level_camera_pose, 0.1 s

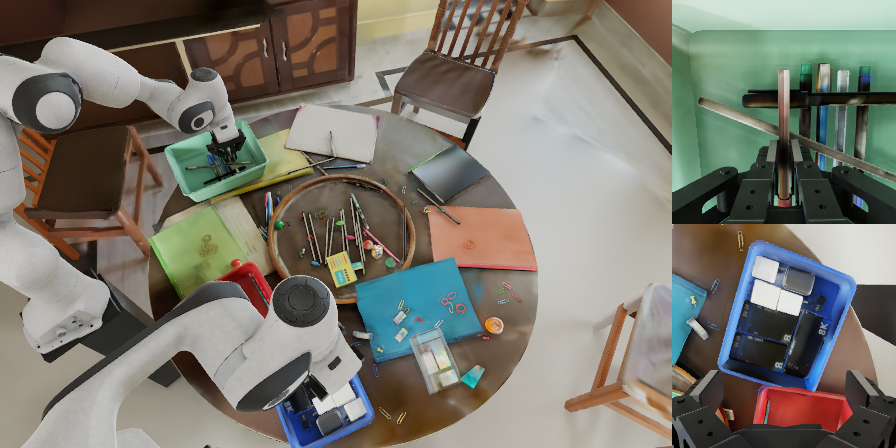R -42 805 180, 0 100 0, -73 0 -69, 85. L -345 1070 901, 1 100 -1, -88 0 -47, 7. Camera 1122, 0 86 51, 100 0 0
R490701295500600500427500431085 L414767475501600499412500453007

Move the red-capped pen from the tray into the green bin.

L413767474501600498412500453000
